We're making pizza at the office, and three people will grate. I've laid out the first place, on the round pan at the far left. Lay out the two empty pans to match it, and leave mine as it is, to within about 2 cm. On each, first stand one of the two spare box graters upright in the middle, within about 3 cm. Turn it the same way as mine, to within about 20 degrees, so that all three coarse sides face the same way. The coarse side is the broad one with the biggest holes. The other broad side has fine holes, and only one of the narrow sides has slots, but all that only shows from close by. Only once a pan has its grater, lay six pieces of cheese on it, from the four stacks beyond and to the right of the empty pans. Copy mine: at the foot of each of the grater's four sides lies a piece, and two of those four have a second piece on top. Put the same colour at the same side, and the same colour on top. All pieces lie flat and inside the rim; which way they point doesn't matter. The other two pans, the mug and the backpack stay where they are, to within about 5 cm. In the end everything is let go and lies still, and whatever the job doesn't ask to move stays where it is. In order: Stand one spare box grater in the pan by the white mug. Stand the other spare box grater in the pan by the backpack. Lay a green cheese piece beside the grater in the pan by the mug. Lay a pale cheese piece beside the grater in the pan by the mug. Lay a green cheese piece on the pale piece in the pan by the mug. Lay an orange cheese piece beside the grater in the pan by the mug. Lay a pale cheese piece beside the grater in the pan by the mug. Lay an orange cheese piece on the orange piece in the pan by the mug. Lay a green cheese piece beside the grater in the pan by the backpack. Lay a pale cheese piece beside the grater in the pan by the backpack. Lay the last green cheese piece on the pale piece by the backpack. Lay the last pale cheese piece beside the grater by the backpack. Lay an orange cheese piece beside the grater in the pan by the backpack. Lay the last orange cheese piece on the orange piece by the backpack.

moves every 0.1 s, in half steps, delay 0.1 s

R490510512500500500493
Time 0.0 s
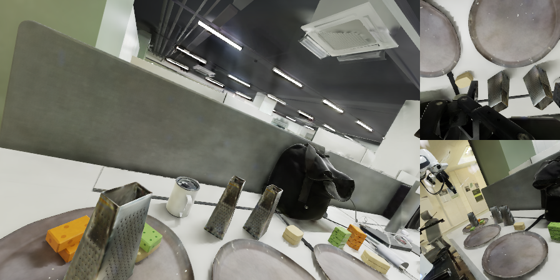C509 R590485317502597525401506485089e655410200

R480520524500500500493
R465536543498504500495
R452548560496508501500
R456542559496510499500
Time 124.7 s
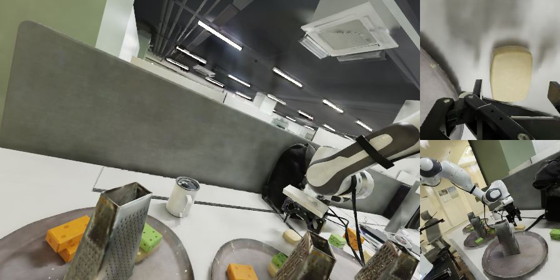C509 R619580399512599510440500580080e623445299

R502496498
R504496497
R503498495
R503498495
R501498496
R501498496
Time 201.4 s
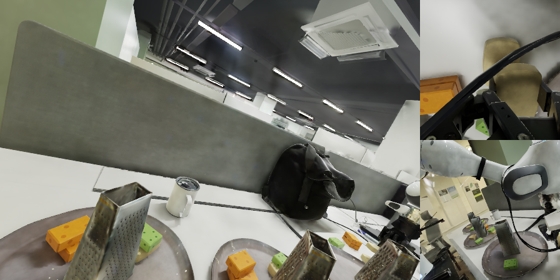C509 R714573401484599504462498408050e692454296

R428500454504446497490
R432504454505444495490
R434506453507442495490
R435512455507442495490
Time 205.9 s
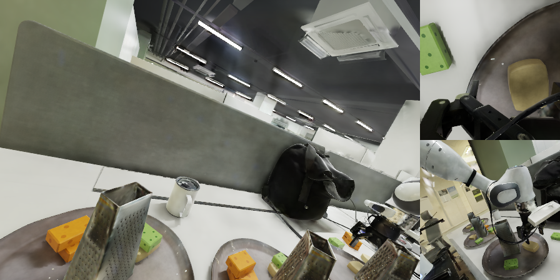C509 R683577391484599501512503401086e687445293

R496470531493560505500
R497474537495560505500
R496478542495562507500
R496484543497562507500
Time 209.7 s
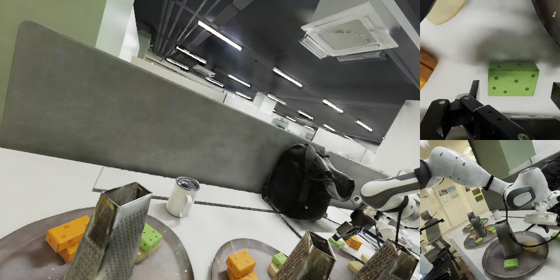C509 R686584419490598520410500457086e674460306

R501518504
R501518504
R503520504
R503518504
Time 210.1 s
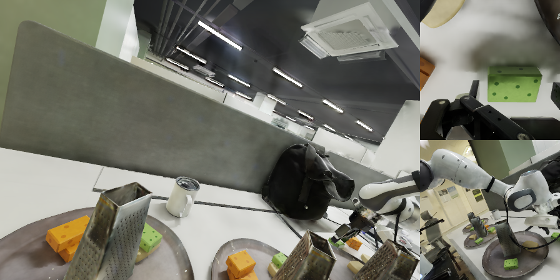C509 R686586419490597520410499457086e674462307

R503512504
R501506504
R501500504
hold
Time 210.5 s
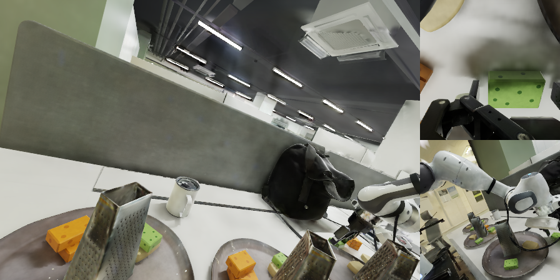C509 R686588419490597520410499457086e674464307

hold
hold
hold
hold
R502502498500498500460
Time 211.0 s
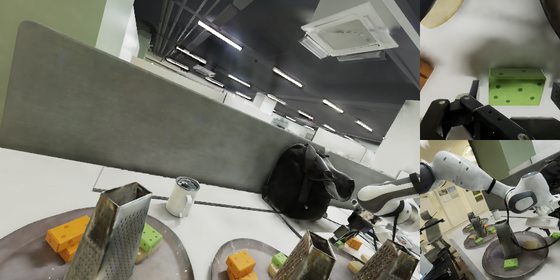C509 R686588420490597520410500457086e674464308

R502502498500498500460
R502502498500498500460
R502502500500500500460
R502500500500500500460
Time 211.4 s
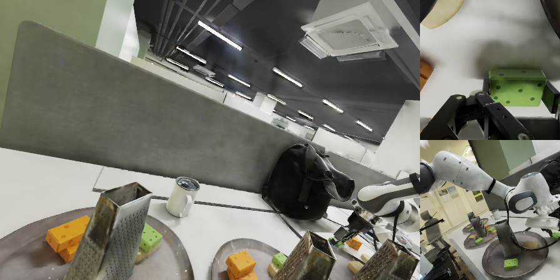C509 R686588420490597520410500457062e674464308

R500502500500500500460
R500488500500500500460
R500476500500500500460
R500446500
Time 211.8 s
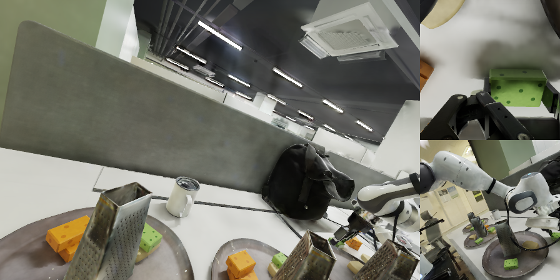C509 R686588420490597520410500457061e674464307

R500418498
R499422494
R495438487
R493464475492500501490
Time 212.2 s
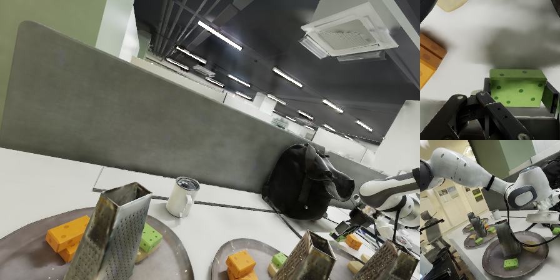C509 R687582423491597523410502457061e674462307

R491480471493500503490
R491488471493500503490
R492488471493500503490
R494484477493500503490
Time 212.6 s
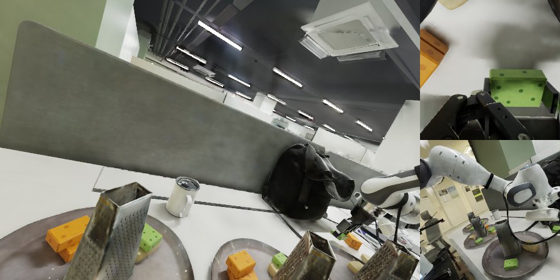C509 R687580422491597523410502456061e674459306

R495484483
R494488491
R495494497
hold
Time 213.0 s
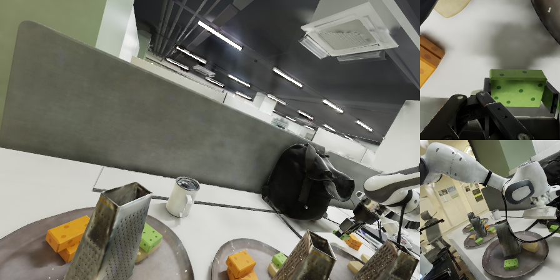C509 R686578420490597520410500456061e674457305

R498506502
R501506504
R503504506
R503504507
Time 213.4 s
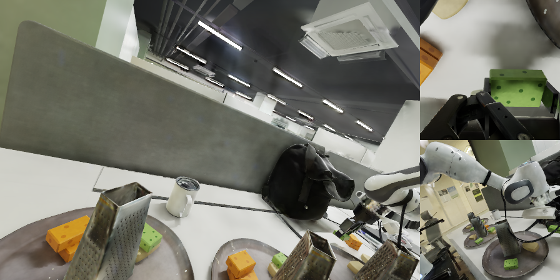C509 R686577419490598519410499456061e674456305

R503504507
R501504508
R501504508
R501504508
R501504508
R501504508
R501504506
R499502506
R499502504
hold
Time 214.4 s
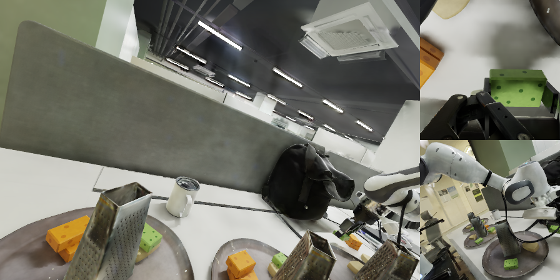C509 R686578420490597520410499456061e674457305

hold
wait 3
R497492484500492498490
R494484469500482498490
R494478456500466498490
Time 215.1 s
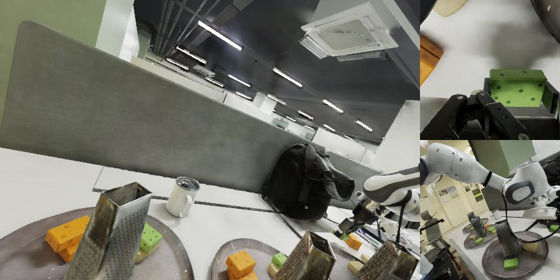C509 R686578420490597520410499456061e674457305

R494474446500452498490
R496470438500444500490
R498468433500442498490
R497470429498440498490
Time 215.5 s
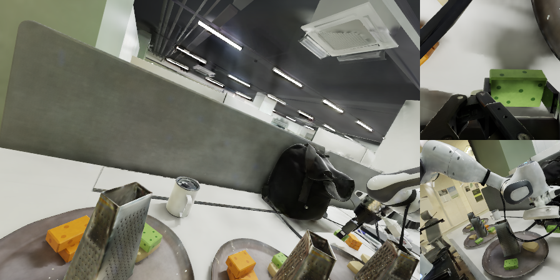C509 R684577417486597519420500440061e677455303

R495470428498438498490
R490472427498438498490
R490474427498436498490
R490476427498436498490
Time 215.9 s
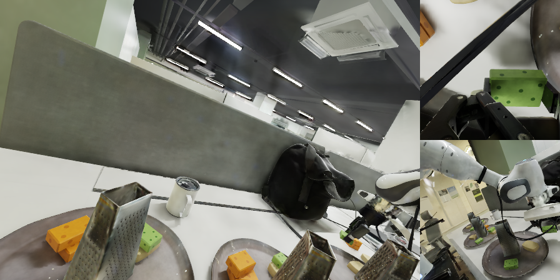C509 R684574411481597515439501421061e681451300

R490476427497436496490
R491478429497438496490
R491478429497438496490
R491480429498438498490
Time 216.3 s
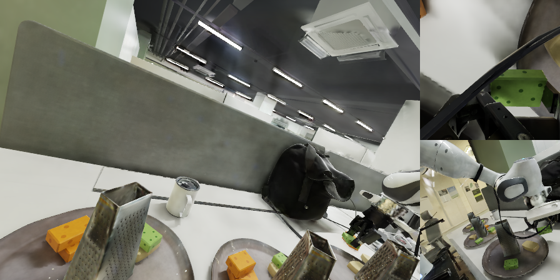C509 R682573405478597509463501407061e684449297

R493482428498438498490
R495486428498436498490
R495490428498436498490
R493494430498436498490
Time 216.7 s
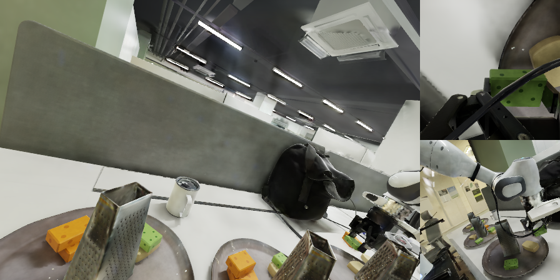C509 R681573398477597503490501401061e686447295

R493496430500438498490
R493498432500438498490
R493500432500438498490
R494506434498438498490
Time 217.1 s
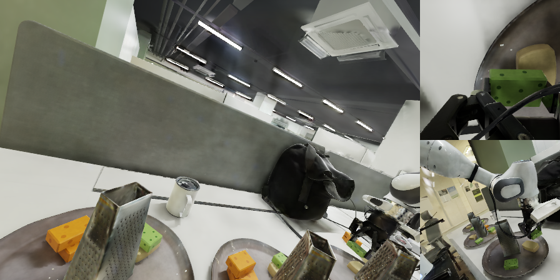C509 R680574392477597497517501402061e688447294

R494510438498442498490
R496510448498452498490
R498512460500466498490
R498514470500478500490
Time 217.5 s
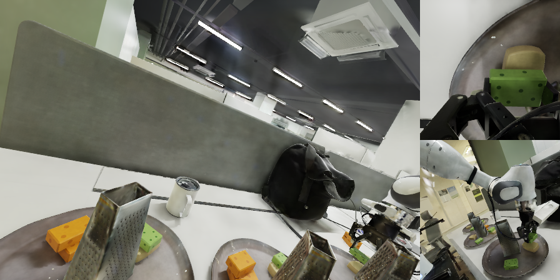C509 R679577387479597491540500408061e689447293

R499514476500484500490
R500518480500488500490
R503520483500490500490
R503522485500490500490
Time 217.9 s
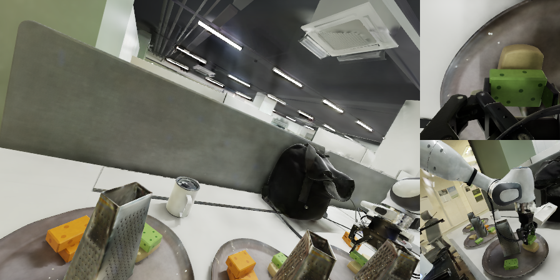C509 R678579385480597489544499410061e689447293

R504520487502490500490
R504514491502490500490
R505508493504492499490
R505504495504492499490
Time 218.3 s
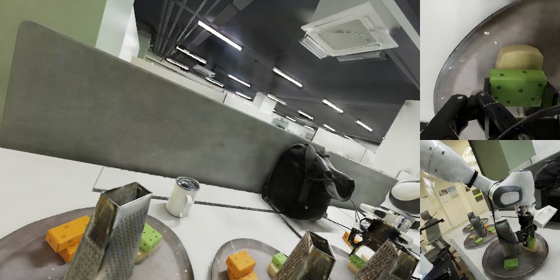C509 R678581383480597488544498410061e689448294

R506504497504492499490
R506504497504492499490
R505504495504494499490
R503502495
